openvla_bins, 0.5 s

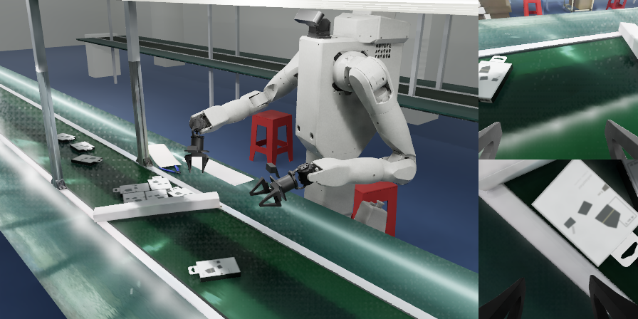R -193 49 2135, -2 100 -7, -99 -1 13, 55. L 66 143 1733, -89 43 -17, -33 -34 88, 89. Camera 879, 0 -94 -34

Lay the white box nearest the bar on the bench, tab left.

102 138 125 168 74 116 156 128 128 128 128 128 128 253
